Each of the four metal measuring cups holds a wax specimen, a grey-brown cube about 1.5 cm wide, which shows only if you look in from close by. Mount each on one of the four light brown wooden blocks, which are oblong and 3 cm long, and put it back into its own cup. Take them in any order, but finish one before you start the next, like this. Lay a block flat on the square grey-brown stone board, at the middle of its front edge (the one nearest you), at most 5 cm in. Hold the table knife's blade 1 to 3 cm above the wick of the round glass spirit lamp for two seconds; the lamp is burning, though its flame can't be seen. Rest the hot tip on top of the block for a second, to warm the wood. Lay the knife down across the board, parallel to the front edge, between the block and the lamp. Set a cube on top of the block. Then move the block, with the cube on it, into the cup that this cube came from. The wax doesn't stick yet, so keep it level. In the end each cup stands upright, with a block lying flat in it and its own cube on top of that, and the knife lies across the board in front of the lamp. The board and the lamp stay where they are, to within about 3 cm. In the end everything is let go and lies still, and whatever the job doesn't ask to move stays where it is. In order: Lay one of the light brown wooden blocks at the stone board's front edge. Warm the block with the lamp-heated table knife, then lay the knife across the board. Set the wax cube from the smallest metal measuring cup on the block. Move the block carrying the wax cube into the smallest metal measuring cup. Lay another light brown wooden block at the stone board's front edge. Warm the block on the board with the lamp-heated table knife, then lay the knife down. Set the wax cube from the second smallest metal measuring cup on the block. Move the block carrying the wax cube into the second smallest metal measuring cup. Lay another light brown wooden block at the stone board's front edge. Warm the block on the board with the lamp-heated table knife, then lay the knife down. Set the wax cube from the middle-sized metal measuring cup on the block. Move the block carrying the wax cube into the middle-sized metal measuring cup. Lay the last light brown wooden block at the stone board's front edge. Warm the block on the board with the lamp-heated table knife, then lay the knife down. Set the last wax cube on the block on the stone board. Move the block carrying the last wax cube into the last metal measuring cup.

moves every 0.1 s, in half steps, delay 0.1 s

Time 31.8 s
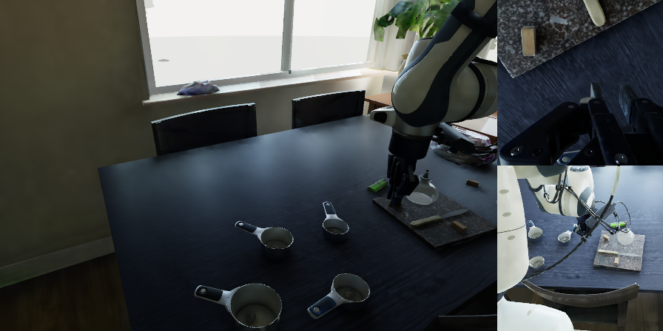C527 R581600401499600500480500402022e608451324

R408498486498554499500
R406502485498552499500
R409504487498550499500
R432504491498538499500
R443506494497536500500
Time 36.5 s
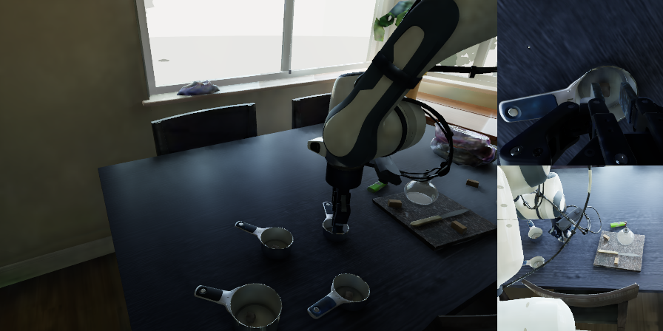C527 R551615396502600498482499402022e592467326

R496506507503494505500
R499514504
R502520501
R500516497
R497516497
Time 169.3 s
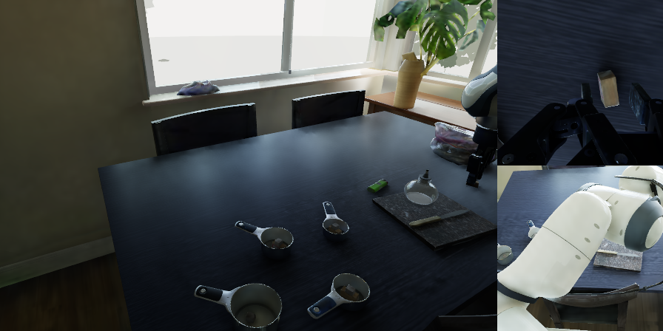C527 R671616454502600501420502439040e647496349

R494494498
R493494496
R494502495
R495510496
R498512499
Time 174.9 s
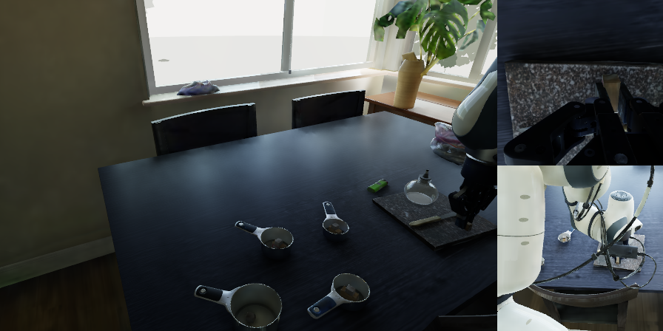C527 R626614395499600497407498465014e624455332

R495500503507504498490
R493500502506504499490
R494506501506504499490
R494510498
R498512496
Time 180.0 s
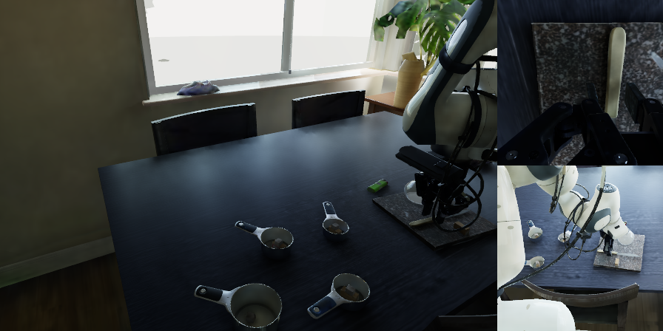C527 R612614403501600500467500595032e601461329

R492502509
R492508509
R495512506
R499514504
R500514503
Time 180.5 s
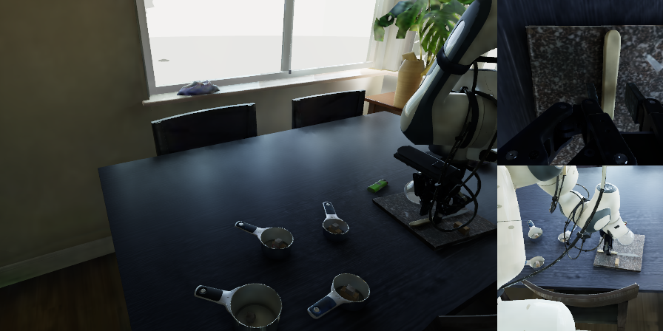C527 R611615404501600501468500595032e601462329

R500510503
R499506504
R499502504
hold
hold
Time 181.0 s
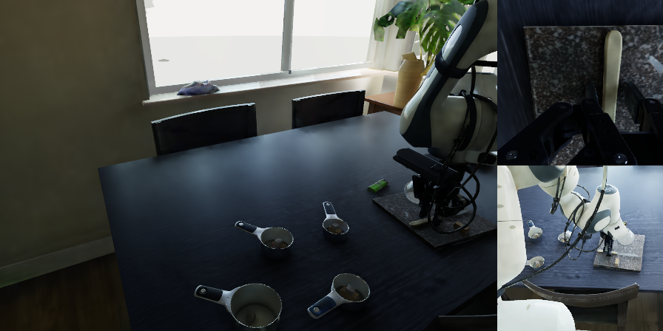C527 R611616404501600500468500595032e601463330

hold
hold
R500502500499500502468
R498502499497500500468
R497502497497500500471
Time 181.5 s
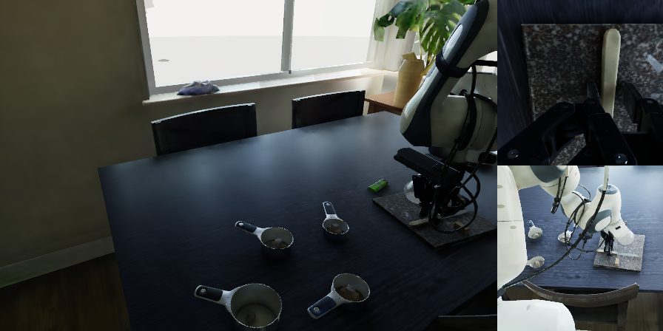C527 R611616405500600501467499594025e602463331

R497500497497500500481
R498500496497500500487
R500500497498500499487
R501480493498500499487
R503460490
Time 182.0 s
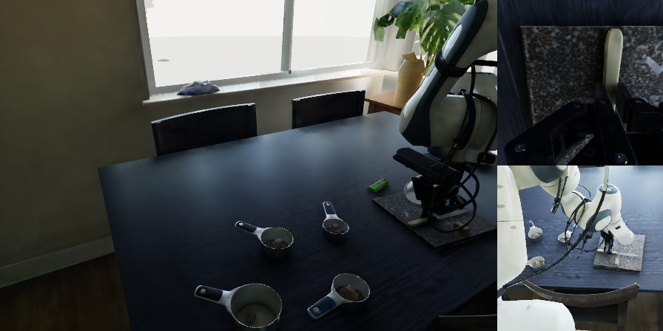C527 R610616405500600500467500594013e602463330

R503432490
R503404490
R497386495
R491380495
R477386502
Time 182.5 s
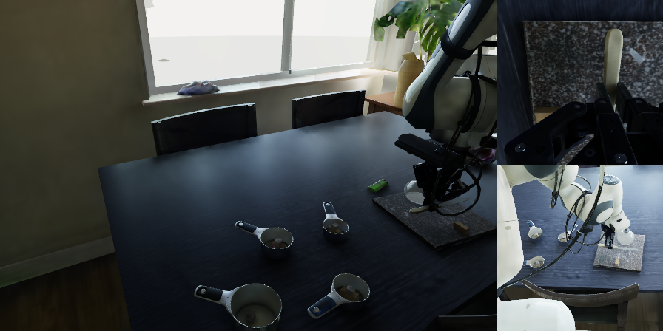C527 R610604407499600500466500594013e602458326

R469398506
R455420517
R449440527500502497490
R461462525
R467478527
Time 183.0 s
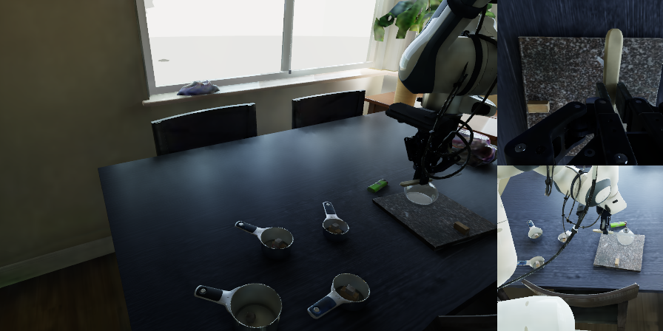C527 R600591412497600500466499594013e602452321

R473490527499502494490
R473496529501502493490
R476500529499502492490
R483502520499502492490
R487502518501502493490
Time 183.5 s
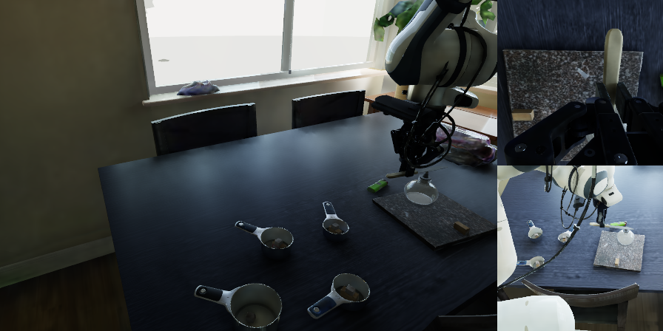C527 R595590416497600499465499594013e600454322

R490500515501502493490
R490500515501502493490
R487498515499502494490
R486498514499502494490
R486498514499502494490
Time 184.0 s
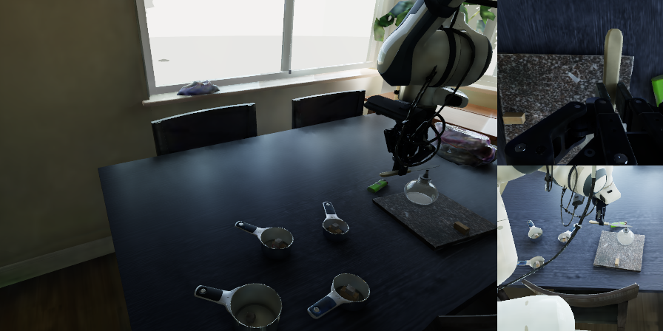C527 R593590419497600500465500594013e599456323

R490500512501504493490
R495500509501504493490
R499500504501502493490
R502498501499502494490
R503496500
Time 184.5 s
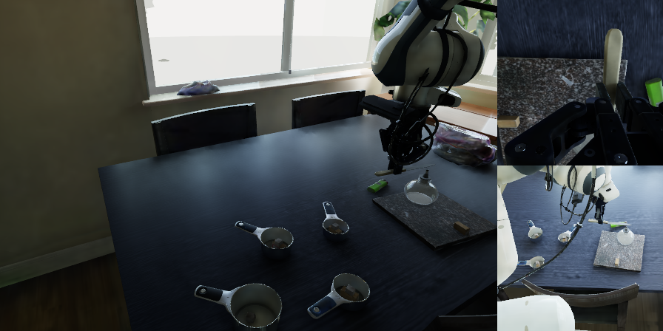C527 R591591420498600499465500594013e598457324

R503496500
R502496501
hold
hold
hold
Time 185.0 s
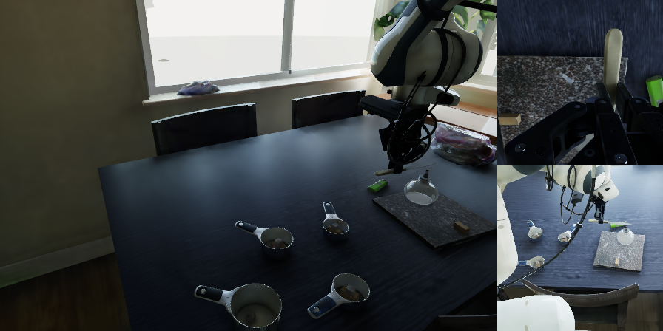C527 R591590421500600499466501594013e598457324

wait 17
R503500481
R504500464
R504500439
R505496419
R506490409503500505490
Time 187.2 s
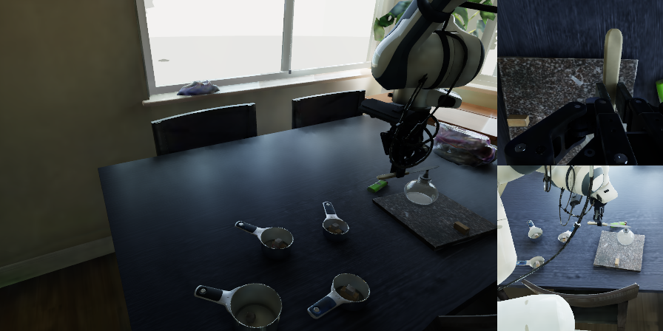C527 R591591416501600497466503594013e597456322

R505486403504500508490
R506488401504500511490
R505490400503500513490
R501500402503500515490
R498510405503500518490
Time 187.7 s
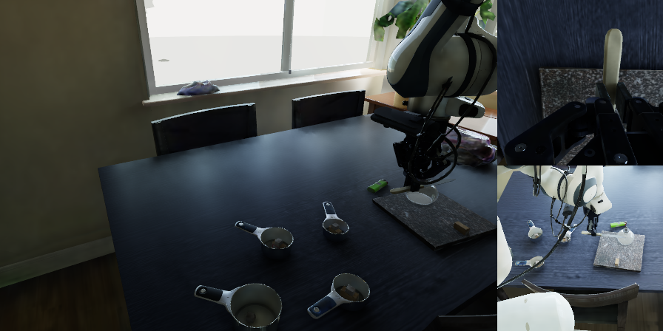C527 R593592399499600495466504594013e599449316

R498528415503500518490
R499540429503500515490
R501530454504500514490
R502534473504500511490
R500534487505500509490
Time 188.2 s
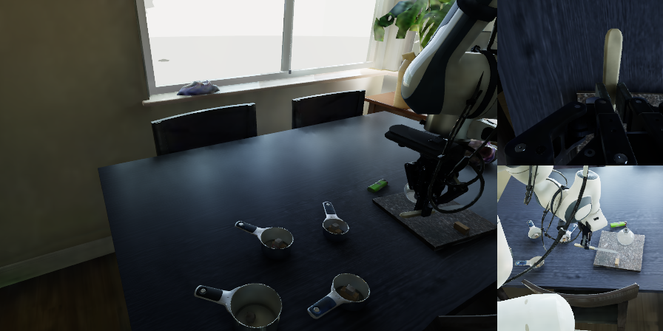C527 R593598386493599493466504594013e602446314

R501538493505502509490
R503538497505502507490
R504536501506500505490
R503532505507500504490
R501528508507500504490
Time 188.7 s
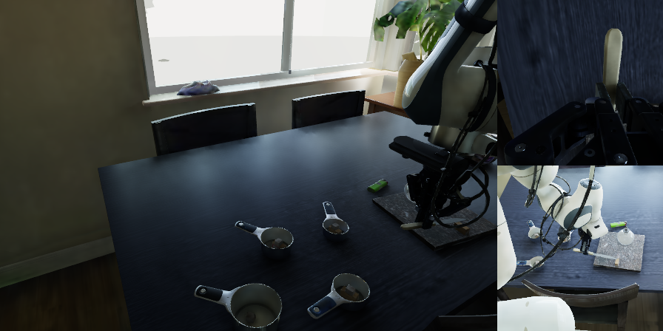C527 R593604383489599492466503594013e602448317

R500526510506502502490
R500526513506502502490
R498522514507502501490
R500518516507502501490
R500514516507500504490
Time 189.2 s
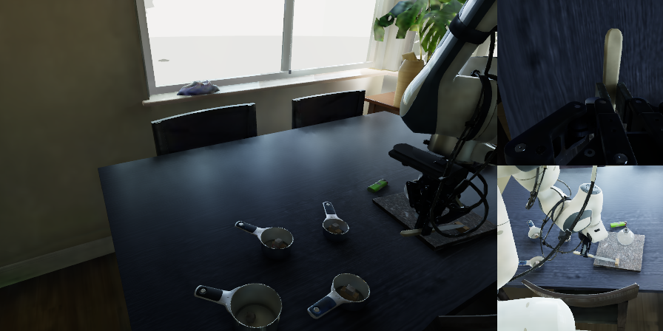C527 R593608383489599492466504594013e602450319

R498510514507502504490
R498506514507502504490
R500506513506502502490
R500506513506502502490
R501506511
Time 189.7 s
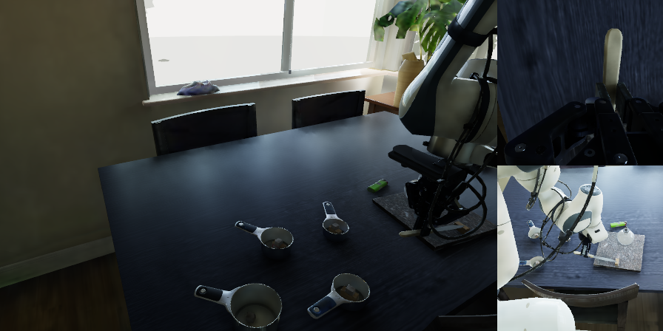C527 R593608383488599494466502594013e602451320

R502506507
R500506503
R500506500
R500506500
R500506500
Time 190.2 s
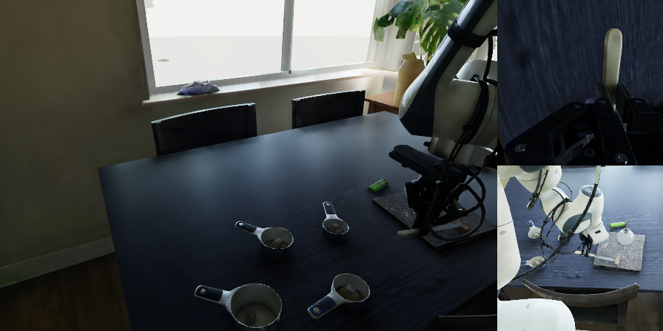C527 R593609384487599495467500594013e603451321

R500504500
R500504500
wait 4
R508488506501498496490
R516474516502500494490
R535478537503500490490
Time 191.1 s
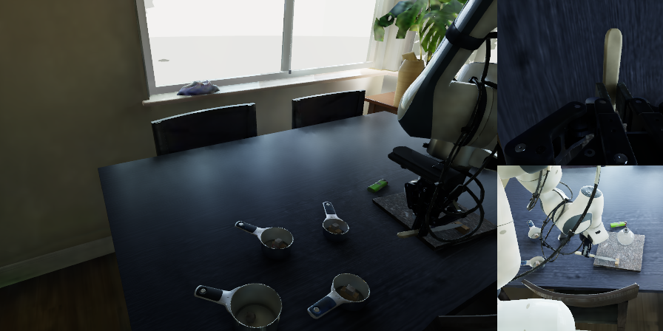C527 R593610385488599495467500594013e602452322

R552484553504498485490
R563492562503500484490
R566500565503500484490
R545502546500502487490
R539506540496502492490
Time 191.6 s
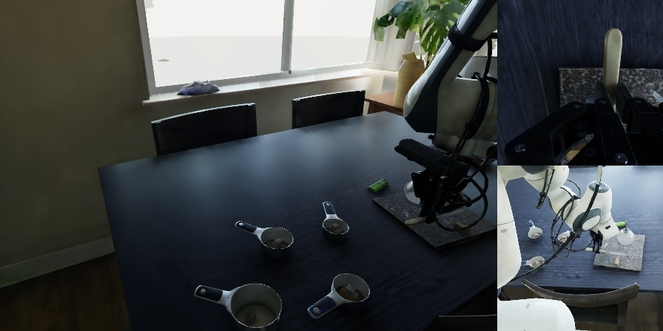C527 R604608396494600501465497594013e603454324

R535508537495502493490
R536508535495502496490
R531504528494502498490
R525508520494500498490
R517510514494498498490
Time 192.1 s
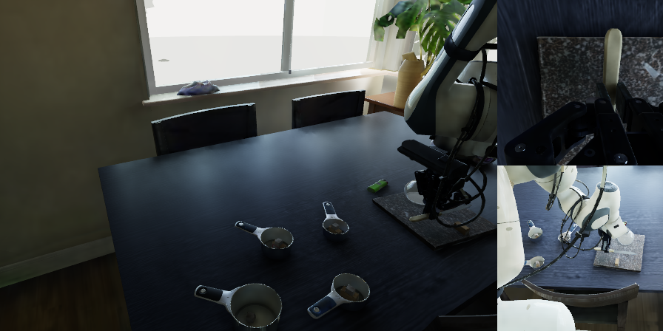C527 R609611402496600501467498594013e603458328

R511512509494498498490
R508512506
R506510505
R505504504
hold
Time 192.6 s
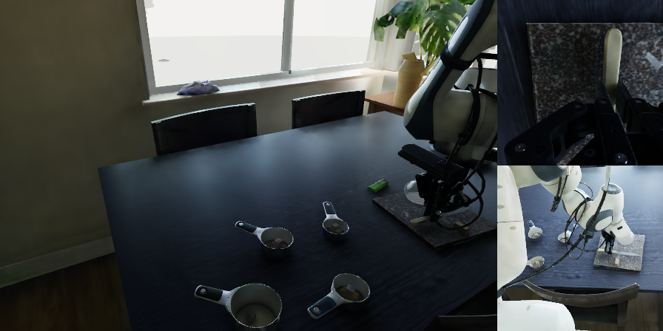C527 R612615404497600500467499594013e603462330

R498492499
R497490497
R495488496
R498494496
R501498496
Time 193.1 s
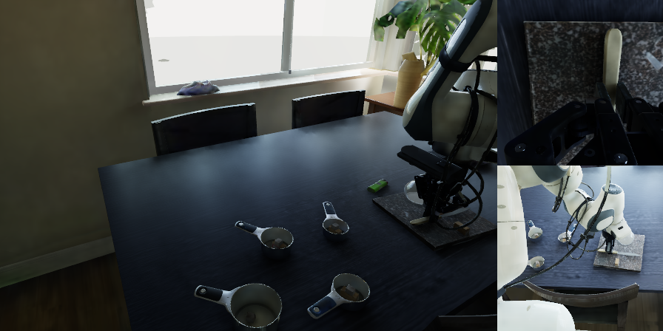C527 R611615405497600499466500594013e603463331

R501502496
R500504497
R500504497500500500517
R500504497500500500517
R501504498500500500517
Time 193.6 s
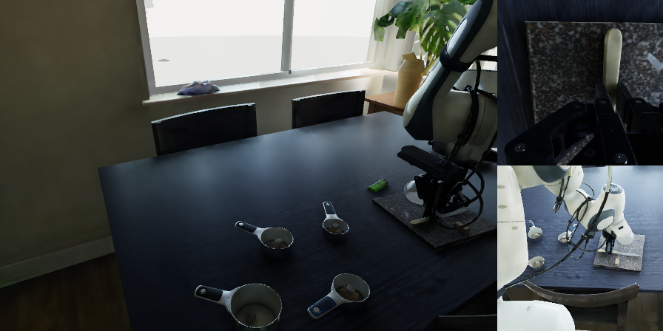C527 R611616404496600498466500594022e603463331

R501502498500500500509
hold
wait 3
R502482494
R503460490
R500432490501496498500
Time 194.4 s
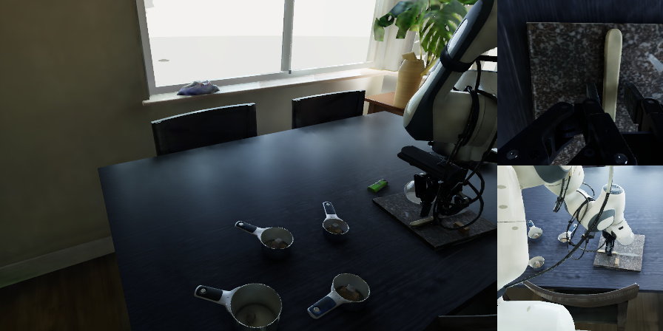C527 R611616404496600498465500594030e604461330

R497406485501492498500
R476400472498488499493
R454406462497486500493
R432432444497484500493
R423458433498482499500
